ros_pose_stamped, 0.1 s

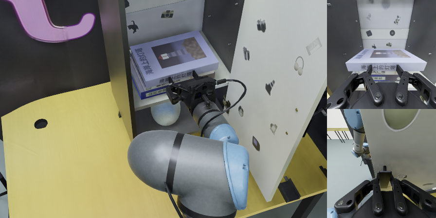R 268 -223 557, -2 82 -57, 100 3 0, 33. L 601 -7 425, 99 3 -14, 3 -100 0, 76. Camera -190 322 1307, 60 -20 -77, -32 -95 0
right_pose: {position: {x: 0.2684, y: -0.2228, z: 0.5572}, orientation: {x: -0.618, y: -0.636, z: -0.323, w: 0.331}}
right_gripper: {position: 0.0327}
left_pose: {position: {x: 0.6010, y: -0.0066, z: 0.4254}, orientation: {x: -0.754, y: -0.011, z: -0.656, w: 0.007}}
left_gripper: {position: 0.0764}

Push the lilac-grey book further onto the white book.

right_pose: {position: {x: 0.2684, y: -0.2227, z: 0.5572}, orientation: {x: -0.618, y: -0.636, z: -0.324, w: 0.331}}
right_gripper: {position: 0.0000}
left_pose: {position: {x: 0.6159, y: -0.0058, z: 0.4244}, orientation: {x: -0.755, y: -0.011, z: -0.656, w: 0.008}}
